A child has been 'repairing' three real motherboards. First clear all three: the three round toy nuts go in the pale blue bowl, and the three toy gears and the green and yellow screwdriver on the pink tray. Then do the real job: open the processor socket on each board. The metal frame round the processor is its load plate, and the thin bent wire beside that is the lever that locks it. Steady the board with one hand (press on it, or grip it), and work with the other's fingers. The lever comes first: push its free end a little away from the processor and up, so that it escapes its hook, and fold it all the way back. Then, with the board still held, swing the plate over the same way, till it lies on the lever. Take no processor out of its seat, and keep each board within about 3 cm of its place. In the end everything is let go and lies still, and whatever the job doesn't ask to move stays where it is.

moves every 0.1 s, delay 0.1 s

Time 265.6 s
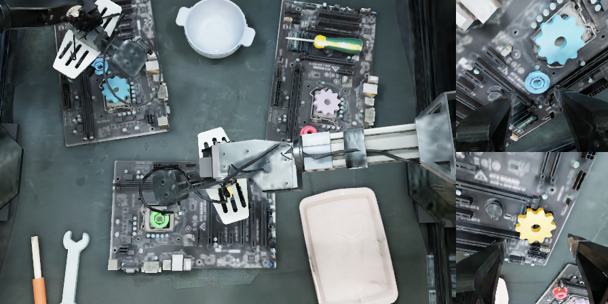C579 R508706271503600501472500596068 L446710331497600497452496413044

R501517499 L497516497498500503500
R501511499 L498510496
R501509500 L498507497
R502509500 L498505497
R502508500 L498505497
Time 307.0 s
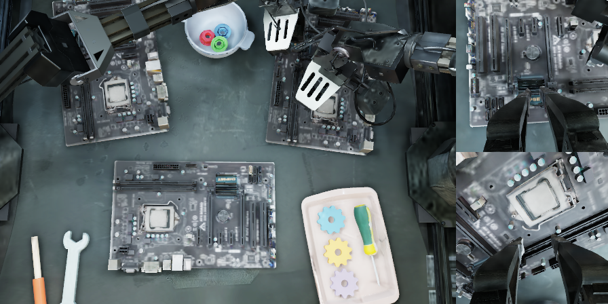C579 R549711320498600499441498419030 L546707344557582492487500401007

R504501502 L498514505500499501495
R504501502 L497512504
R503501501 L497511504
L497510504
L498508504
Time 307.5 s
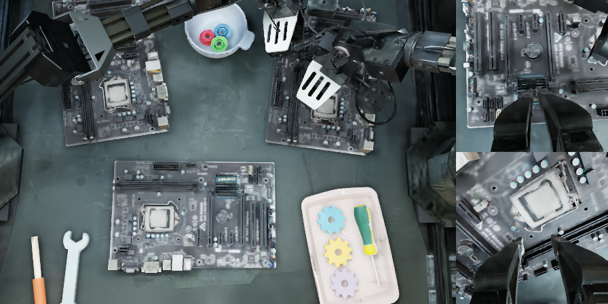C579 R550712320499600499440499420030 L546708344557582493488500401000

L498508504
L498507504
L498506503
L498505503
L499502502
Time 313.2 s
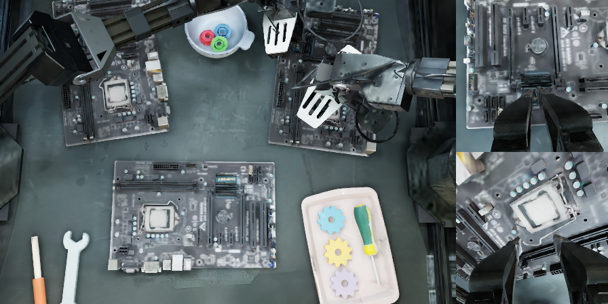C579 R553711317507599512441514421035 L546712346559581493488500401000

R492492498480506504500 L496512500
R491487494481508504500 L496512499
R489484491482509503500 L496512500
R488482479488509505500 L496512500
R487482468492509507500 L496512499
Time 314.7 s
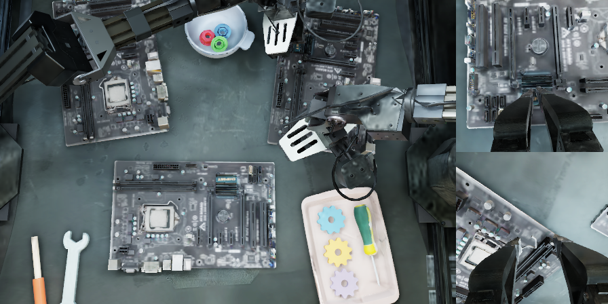C579 R547712293501600497414500448035 L546712345559581493488500401000

R498491514502512502505 L496512500
R501477520502516503505 L496512500
R510477531502519502509 L496512500
R517482540502521502506 L496512499
R513490530501515501500 L496512498
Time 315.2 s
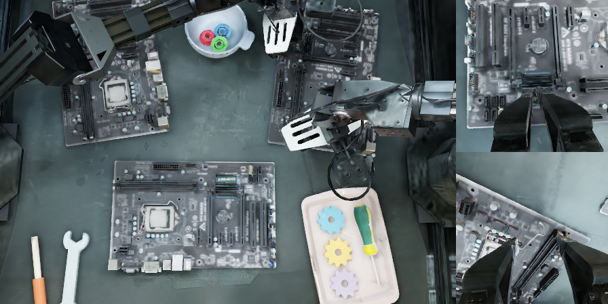C579 R550709298501600499406500466044 L546712346559581493488500401000

R512495529501513501506 L496512498
R511498530501513502506 L496511498
R512499532502514502500 L496511498
R509501528502513501506 L496511498
R508503523501511500505 L496511498
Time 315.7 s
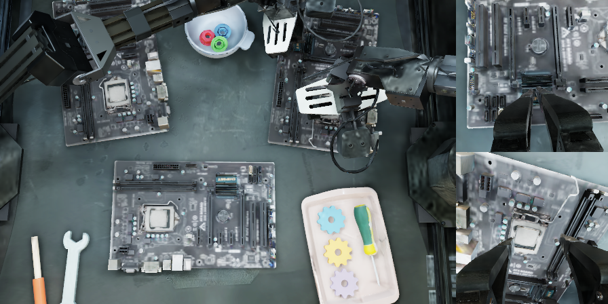C579 R556708309500600499401500486052 L546712346559581493488500401000

R506505520501510500500 L496511498
R506505517501509500500 L496511498
R505503514501507500500 L496511498
R504503513501506500500 L496511498
R502503513501508501500 L496512498
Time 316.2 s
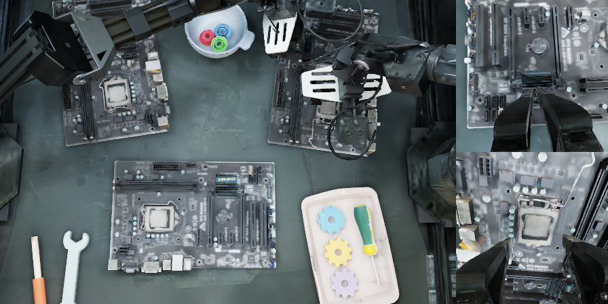C579 R559710314501600498400501498056 L546712346559581494489500401000

R500503513501510501500 L496512498
R499503513502511502500 L496512498
R499501512502508502500 L496511498
R498500510502505501500 L496512498
R500499507 L496511498
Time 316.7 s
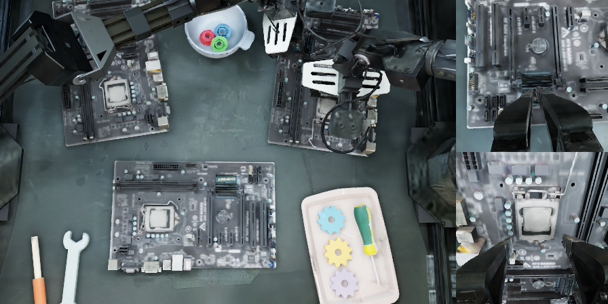C579 R559712317499600499400499510056 L546712346559581494489500401000

R499499506 L496511498
R499498506 L496511498
R498498506 L496511498
R498498506 L496512499
R498498505 L496511498
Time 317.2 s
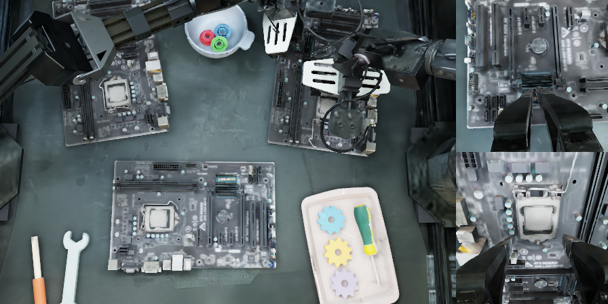C579 R560712317500600500401500511056 L546712346559581494489500401000

R498498503 L496511498
R499499501 L496511498
L496511498
L496512498
L496511498
L496512498
L496511498
R500503501 L496511498
R500505502 L496511498
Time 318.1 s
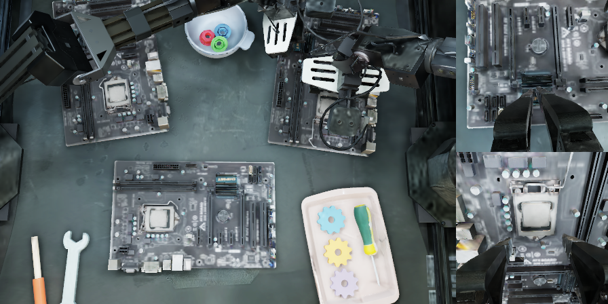C579 R559712318499600500401499512056 L546712346559581494489500401000

R501506502500500499500 L496512498
R503507500499500498500 L496512498
R503507499499500497500 L496511498
R502506498 L496512498
R501504498499500499500 L496511498
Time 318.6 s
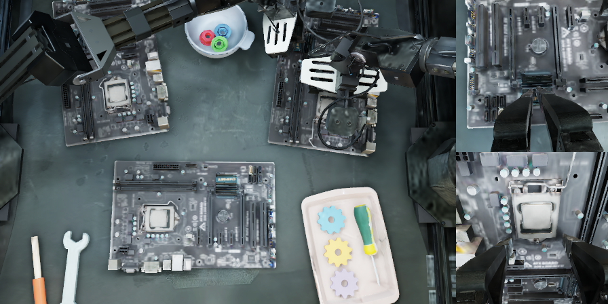C579 R560714319501600500401501512056 L546712346559581494488500401000

R500502498 L496511498
R500502498 L496512498
R500501498 L496511498
R501501498 L496511498
R501501498 L496512498
L496511498
R500501498 L496511498
R501501498 L496512498
L497510499
L496511498
L496512498
L497511499
L496511498
L496512498
L496511498
L496512498
L496511498
R500500500500500500485 L496511498
R500500500500500500485 L496511498
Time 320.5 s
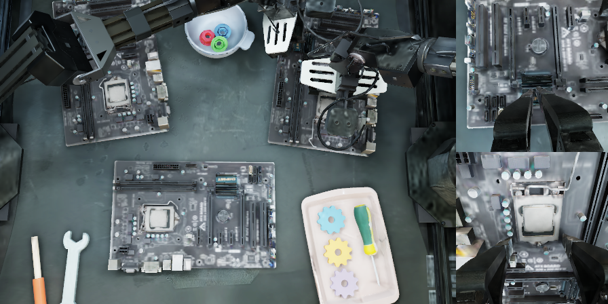C579 R560715318502600499401502512053 L546712346559581494488500401000

R500500500500500500491 L496511498
R500500500500500500494 L496510498
R500500500500500500494 L496512498
R500500501500500500494 L496511498
R498494501500500501504 L496511498
R496488502 L496511498
R494483500501500502500 L496511498
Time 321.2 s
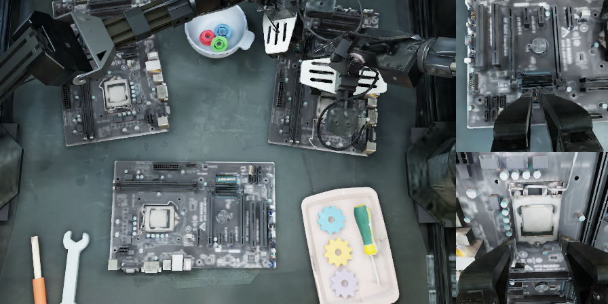C579 R560715318501600499401501512047 L546712346559581494489500401000

R493481498 L496511498
R492477495 L496511498
R492476493 L496510499
R491475488501499502500 L496511499
R491474484501499503500 L496512499
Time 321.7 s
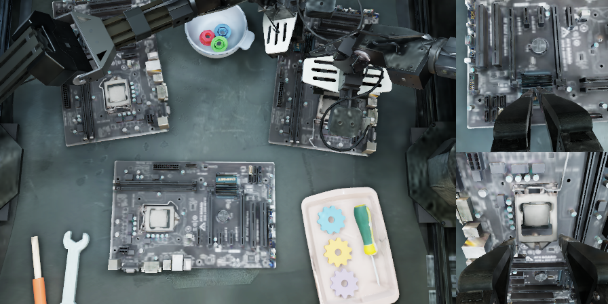C579 R560708316502600499401502513047 L546712346559580493489500401000

R494479477501498502500 L496511498
R496484471500499501500 L496512498
R497490468 L496512498
R495494466 L496512498
R495501467 L496512498
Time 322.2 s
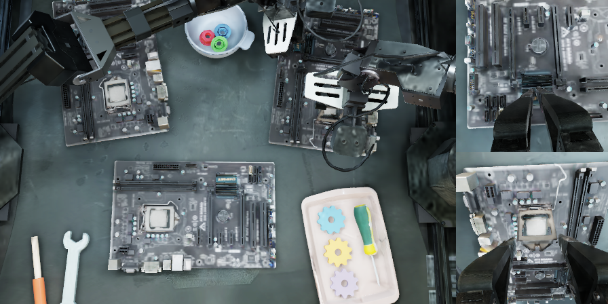C579 R558701306501600500401501513047 L546712346559580493489500401000

R494507469 L496511498
R495512472 L496511498
R497517475498498499500 L496511498
R497516481 L496512498
R498514485 L496512498
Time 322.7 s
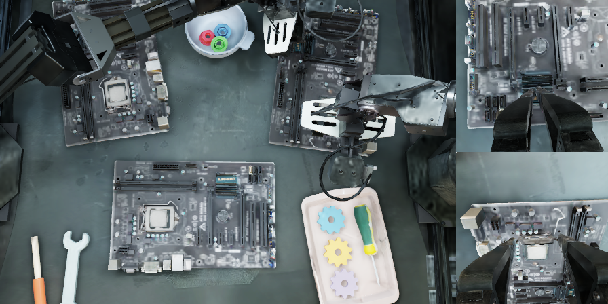C579 R557704296501600500401501512047 L546712346559581493488500401000

R499511490 L496512498
R498510493 L496512498
R499507495500500499514 L496510498
R499505496500500499510 L496508498
R499496499501500502506 L496503500
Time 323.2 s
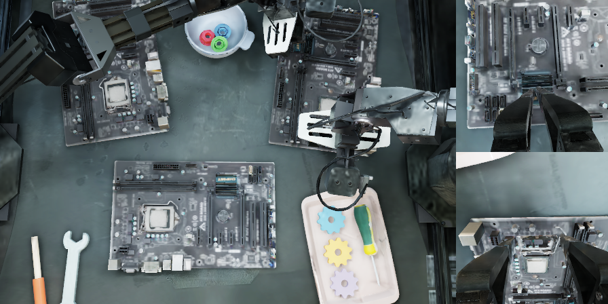C579 R557708292502600499401502511054 L546712346559581493488500401000

R500489502502500504500 L496498499
R499485503502501503500 L497494499
R500484503500503501500 L499489499
R499489502 L500489500
R496493502 L502489500
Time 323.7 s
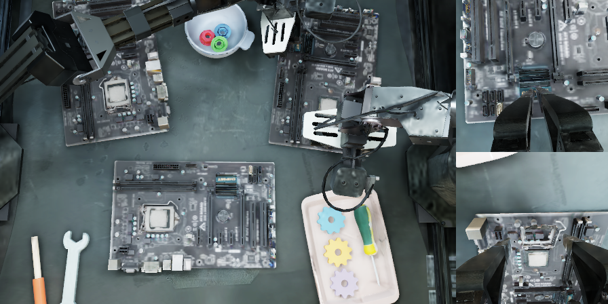C579 R558704292500600500401500510057 L544712345555583492487499401000

R496496503 L503490501
R496497503 L503490501
R496497503 L503490501
R495497503 L503490501
R497498503 L503490501
R498499502 L503491501
